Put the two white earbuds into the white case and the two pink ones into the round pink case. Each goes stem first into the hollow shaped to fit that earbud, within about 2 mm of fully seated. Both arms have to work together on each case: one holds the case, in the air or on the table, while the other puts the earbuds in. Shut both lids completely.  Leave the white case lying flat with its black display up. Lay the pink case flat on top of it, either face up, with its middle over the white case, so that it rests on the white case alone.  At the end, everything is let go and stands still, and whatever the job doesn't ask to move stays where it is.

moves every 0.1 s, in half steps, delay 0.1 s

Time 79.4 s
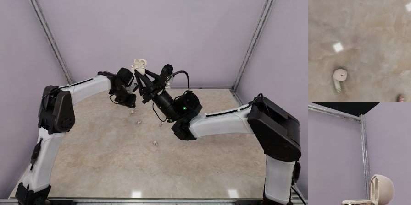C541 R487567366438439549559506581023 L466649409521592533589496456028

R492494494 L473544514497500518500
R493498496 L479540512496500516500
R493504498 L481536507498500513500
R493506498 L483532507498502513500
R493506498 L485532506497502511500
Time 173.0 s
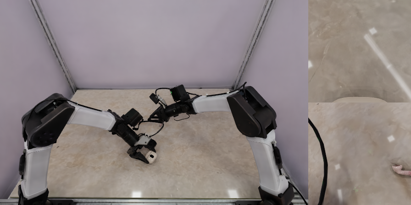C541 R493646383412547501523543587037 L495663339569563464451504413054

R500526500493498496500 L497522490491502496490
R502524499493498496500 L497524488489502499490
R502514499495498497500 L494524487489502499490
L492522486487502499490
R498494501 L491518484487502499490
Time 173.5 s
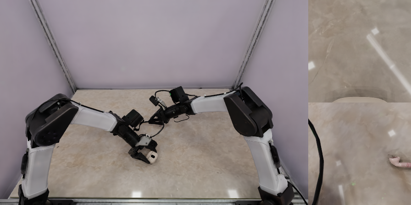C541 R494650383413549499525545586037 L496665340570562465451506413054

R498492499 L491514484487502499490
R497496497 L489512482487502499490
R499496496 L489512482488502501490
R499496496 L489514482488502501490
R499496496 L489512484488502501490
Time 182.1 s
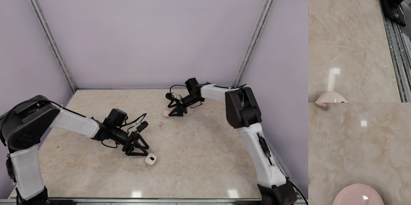C541 R520660411421561502501498600063 L491651340588539472500440420068

R487534504498506494500 L501496502
R488538501496506495500 L501496502
R489546497494504493500
R491550496494504493500
R493544496496504493500
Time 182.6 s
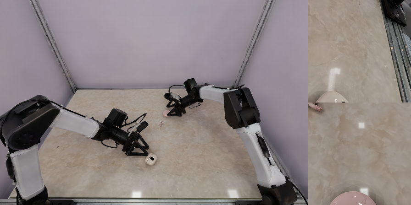C541 R518662412420560503502497600063 L491651340588539472501440420068

R493536498496504495500 L502496501
R493528498498504494500
R495528495496504493500
R496530493496504493500
R496530493494504493500
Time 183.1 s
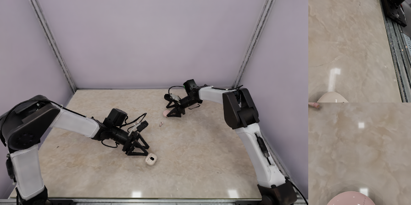C541 R518663413420560504503497600063 L491651340588539472501441420068

R496528493494502493500
R500526492495502495500
R503520495
R503508497
hold
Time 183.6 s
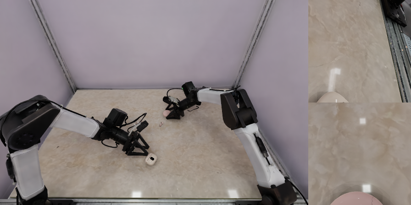C541 R517667412422562503504499600063 L491651340588539472501441420068

R501496502
R501496502
R501496502
R501496502
R501496502
R501496502
R501496502
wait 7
R501496502500500500460
R501496502500500500460
R501496502500500500460
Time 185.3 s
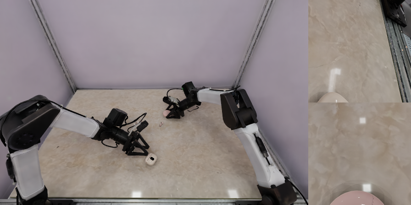C541 R517667412422562503504500600049 L491651340588539472501441419068

R501498502500500500460
R500498500500500500460
R500496500500500500460
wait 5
R503480495
R506462492
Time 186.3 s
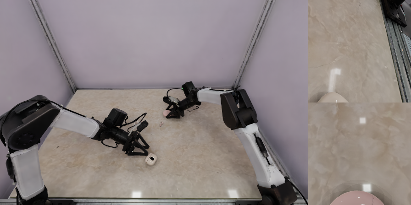C541 R517667412422562503504500600049 L491651340588539472501441419068

R503446480502504499490 L498498507496496501500
R498428470502508499490 L498494513492492502500
R484418451504516501490 L496488528483482505500
R466410445509524504490 L493482541474474505500
R459428460514520504490 L494482539478476504500
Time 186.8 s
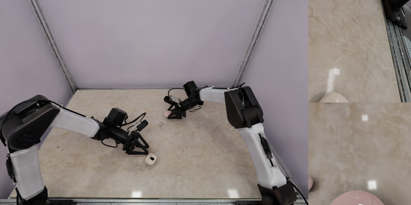C541 R519662405423564504508504600049 L491651342588539474504438422068

R450434462515524508490 L494478543474474503500
R453440466514530513490 L496474545471472502500
R468454469510530512490 L495476541473474501500
R461438465511532518490 L494474545471472502470
R451422468515534525490 L495472547469470501470
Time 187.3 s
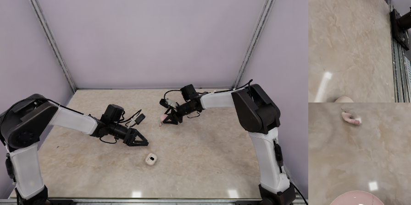C541 R512656393423563513519504598049 L490648349591538481517427434064

R461430472515532523490 L495474541473474499480
R457426465512532528490 L494472545470472498500
R453420468512534534490 L493472548468472499500
R465432472509532533490 L496474543472476497500
R465430472508528535490 L493470550470472496500
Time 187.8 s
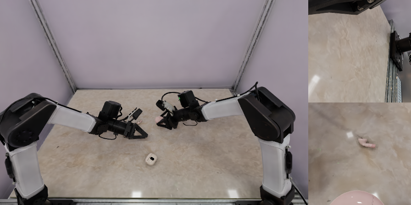C541 R505651382420555525533506594049 L489645356593536489527417451039

R465424479508528537490 L494472554465470495500
R478434490509522531490 L492470560459466495500
R485440498511518524490 L492468567457464494500
R492446509513512517490 L492472567454466492500
R499456511512510513490 L495480562454466492500
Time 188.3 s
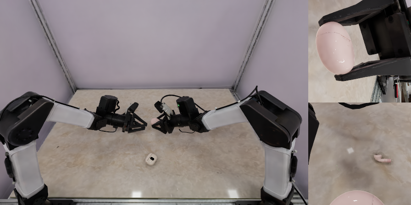C541 R500646377417546532541512590049 L488639366595533499531409473039

R499462504512508511490 L506492550460472493500
R501464502511506509490 L520506540467478495500
R499466502510504507490 L531520529477486498500
R497472503508502506490 L537530521484492501500
R496484501505502505490 L536534510488494501500
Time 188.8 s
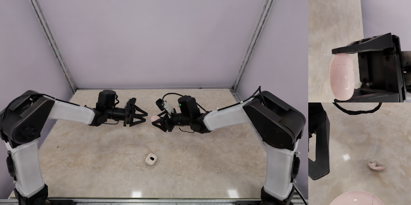C541 R500642378417541537544510589049 L489635375596529507529405493039

L530530502492498502500
R499506498 L525528501494498502500
R499508498 L522526504
R500506500 L524526506
R500506500 L526530503
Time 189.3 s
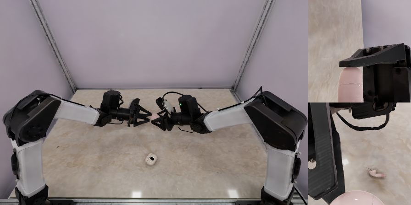C541 R500641378416539538544509589049 L494636375596528508529404495039

R500506500 L525530501494498502500
R500506500 L521530502494498502500
R500506500 L517528501
R500504500 L513526502
R500506500 L509524502
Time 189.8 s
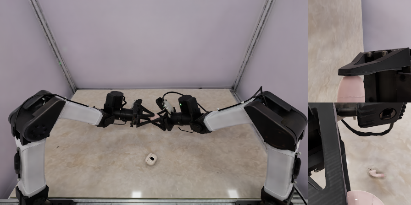C541 R500641378416539538544509589049 L497637376596528507529404496039

R500506500 L509524502
R500504500 L508524500
R500504500 L508524500
R500504500 L506522500
R500504500 L504514499
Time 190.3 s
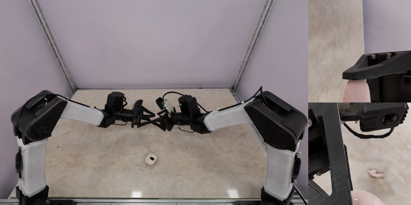C541 R500641378416539538544509589049 L497639376595529507529404497039

R500504500 L500504500
R500504500
R500504500
R500504500
R500504500
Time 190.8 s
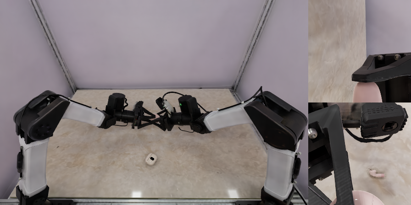C541 R500641378416539538544509589049 L498640376595529508530405498039

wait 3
L500498500500500500461
L500498500500500500461
L500500500500500500477
L498502501499498502481
L498502501499498502481
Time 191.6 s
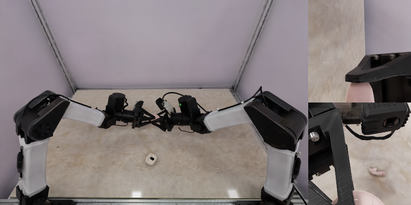C541 R500641378416540537544510589049 L498640376595529507529404498020

L498502501499498502481
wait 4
R501498502500500500515
R501498502500500500515
R501498502502500499514
L501494498
L501490498503504497490
